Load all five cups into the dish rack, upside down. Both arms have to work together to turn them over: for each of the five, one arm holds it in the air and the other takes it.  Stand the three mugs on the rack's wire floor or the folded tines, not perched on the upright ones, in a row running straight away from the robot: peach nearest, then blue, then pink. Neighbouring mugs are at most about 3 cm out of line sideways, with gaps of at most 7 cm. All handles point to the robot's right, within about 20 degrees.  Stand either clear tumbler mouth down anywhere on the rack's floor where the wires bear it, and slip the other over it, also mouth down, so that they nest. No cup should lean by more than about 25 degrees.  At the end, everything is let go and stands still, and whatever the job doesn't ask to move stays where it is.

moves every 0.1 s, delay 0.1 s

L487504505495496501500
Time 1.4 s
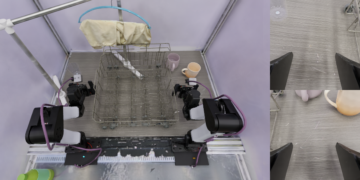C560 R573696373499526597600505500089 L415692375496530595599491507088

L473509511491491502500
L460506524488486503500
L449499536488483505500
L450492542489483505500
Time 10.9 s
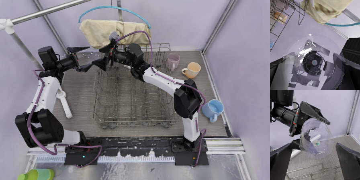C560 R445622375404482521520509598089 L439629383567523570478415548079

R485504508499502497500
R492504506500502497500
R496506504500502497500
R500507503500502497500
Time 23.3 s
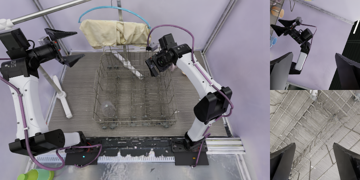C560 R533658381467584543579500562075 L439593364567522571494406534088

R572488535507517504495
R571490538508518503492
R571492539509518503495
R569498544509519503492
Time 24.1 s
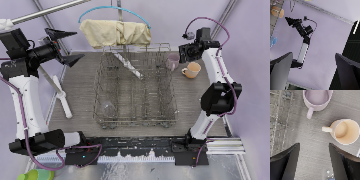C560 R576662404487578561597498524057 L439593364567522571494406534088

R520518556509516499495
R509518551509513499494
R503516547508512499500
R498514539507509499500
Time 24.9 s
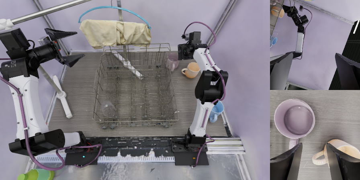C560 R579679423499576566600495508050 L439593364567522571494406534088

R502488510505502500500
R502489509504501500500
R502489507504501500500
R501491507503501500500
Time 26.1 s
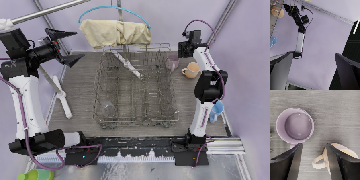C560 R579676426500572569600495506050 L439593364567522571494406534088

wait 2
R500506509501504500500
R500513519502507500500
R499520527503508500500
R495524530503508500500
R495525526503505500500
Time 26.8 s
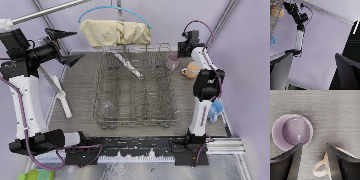C560 R579682431504573569600495500050 L439593364567522571494406534088

R497523523504502500500
R499520518504501500500
R501518516504501499500
R501515513503501499500
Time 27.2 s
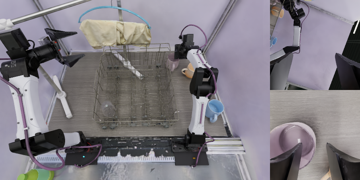C560 R578690435505573569600495498050 L439593364567522571494406534088

R501514510
R500507507
R500500506
R500498505
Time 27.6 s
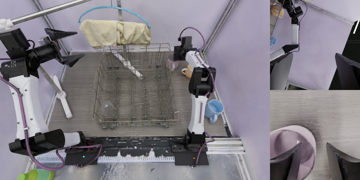C560 R579695438506572569600494498050 L439593364567522571494406534088

R500498503
R500499503
R499499502
R499500502500500500460
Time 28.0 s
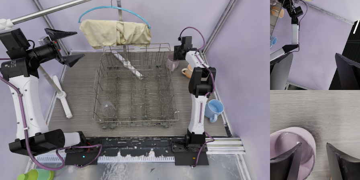C560 R579695438506571570600494497050 L439593364567522571494406534088

R499500501500500500460
R499501500500500500461
R499501500500500500488
R500501500500500500492
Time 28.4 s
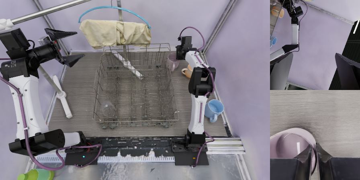C560 R578695439506571570600494497009 L439593364567522571494406534088

R500501500500500501492
R500503498498500501492
R500504497
R499491496497499501492
R498478495497499502492
R500459497501501508492
R502441500507502514492
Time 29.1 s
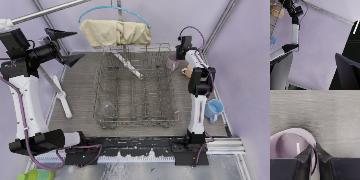C560 R578694437506574567600494497008 L439593364567522571494406534088

R510422501516506521492
R518404501523509527492
R529386494528512530492
R533369490532513531492
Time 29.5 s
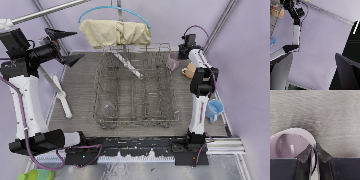C560 R581691435499574567599510490008 L439593364567522571494406534088

R528358487536512530492
R520358484537511530492
R507364477536509530492
R499370472535507530492
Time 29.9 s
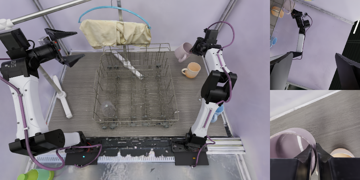C560 R594662429497556583588540476008 L439593364567522571494406534088

R484376467534505530492
R474377463535504530492
R457383461534501530492
R444388460534498530492
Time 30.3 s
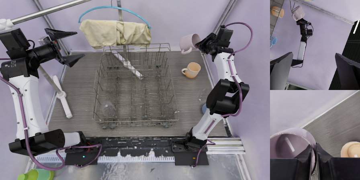C560 R591642419495539592571566476008 L439593364567522571494406534088

R433396461532495529492 L500501501500499501500
R423405462531493529492 L499502501500498502500
R419415462529491530492 L511508507502501508500
R422421461528491531492 L523513513503503513500
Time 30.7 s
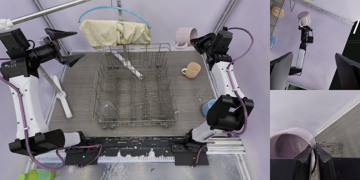C560 R571628409485522596552585489008 L439594364566522572495406534088

R426426462527492532492 L541519518504508519500
R429427463527492534492 L553522522505511523500
R428432467526491536492 L556521521507511524483
R428437469525490538492 L556521518508510524483
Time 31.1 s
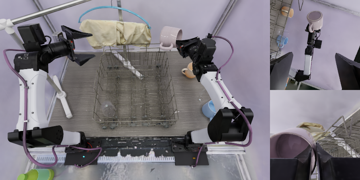C560 R545624400471509595528596500008 L456600370571532563516406530085

R432446475522490539492 L551521514508508522473
R435453479519490540492 L547519513508507521484
R443464488515491538492 L541517511508506519477
R449477495512492536492 L537515510508506517487
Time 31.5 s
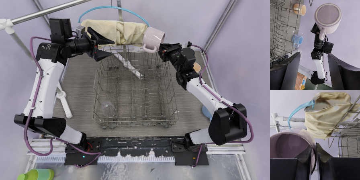C560 R522623395461496592503600506008 L472607372572541556534409522056

R458487498509493532492 L532512506507505513491
R465489499508494530493 L529509504505505510500
R472485497508495527492 L518503502504503507500
R477479497509495526493 L509497502504501504500
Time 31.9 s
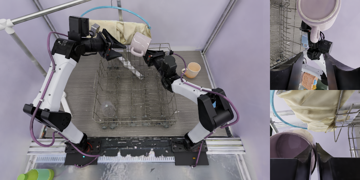C560 R505635398455494589483598498008 L483612374572547552546413515046

R482478496510496522492 L501496501503499503500
R484478496510496519493 L499494500503498502500
R492469495511498516493 L500494499
R499458493513499514492 L500493499
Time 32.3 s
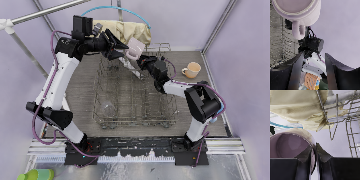C560 R496647399452495588472596490008 L484613375570548552549414514046

R504448492515500513493 L500493498
R506443492516500513493 L500493498
R506445492515500512493 L501497498
R506448492514500511492 L501499498
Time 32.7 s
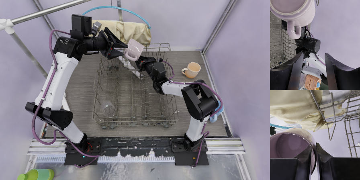C560 R496646399453493588470595491008 L484611375569548554549414513046

R505451492514500510493
R505454493513500509493
R504459493511500507493
R504465494509500506493
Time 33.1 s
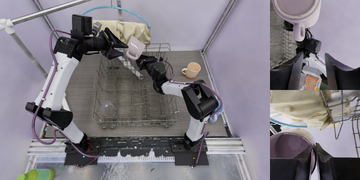C560 R496641399453486587465594496008 L484611375569548554550414513046

R503473495507500504493
R502484497504500502493
hold
R498510502497500498493
